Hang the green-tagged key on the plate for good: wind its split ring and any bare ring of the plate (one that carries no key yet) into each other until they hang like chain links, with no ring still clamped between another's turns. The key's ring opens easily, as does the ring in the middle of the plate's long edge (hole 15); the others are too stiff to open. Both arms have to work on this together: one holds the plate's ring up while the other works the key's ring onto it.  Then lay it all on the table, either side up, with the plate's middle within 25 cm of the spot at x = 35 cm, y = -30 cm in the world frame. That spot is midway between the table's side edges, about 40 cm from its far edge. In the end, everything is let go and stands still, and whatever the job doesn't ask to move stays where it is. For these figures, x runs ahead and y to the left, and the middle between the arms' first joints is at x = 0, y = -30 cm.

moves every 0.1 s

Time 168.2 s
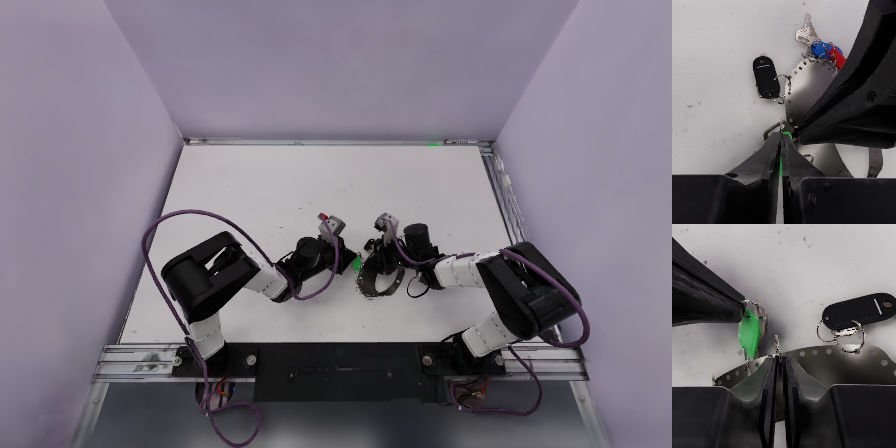C559 R520707342426553542563532571002 L517697350576535555565465433004

L501520486497504505497
L502513487498504504497
L501512488498504503497
L501511489499504503497
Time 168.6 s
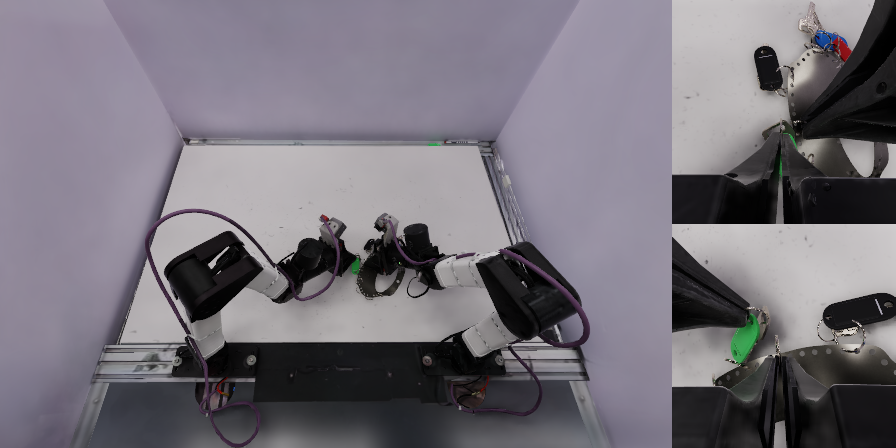C559 R520707342426553542563532571002 L517699349575537554565465433004

L501510489499504503497
L501509490499503503497
L500507492499503502497
L498505495
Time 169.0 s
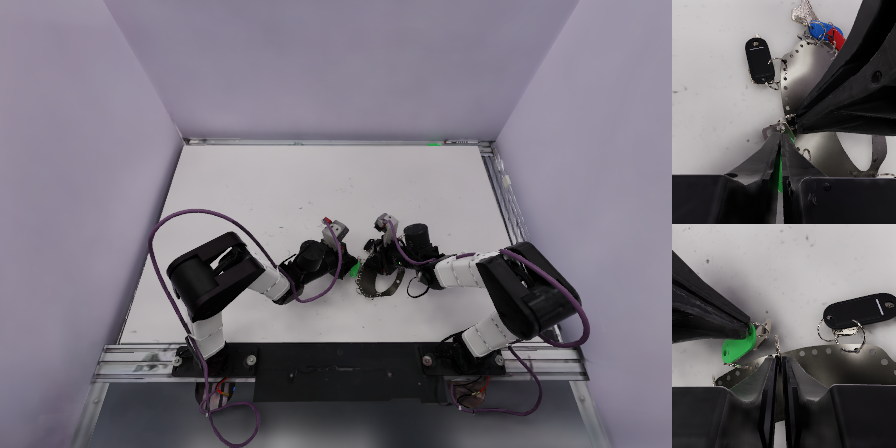C559 R520707342426553542563532571002 L518700347576538552564466431004

L497505497
L497503499
L498502500
hold
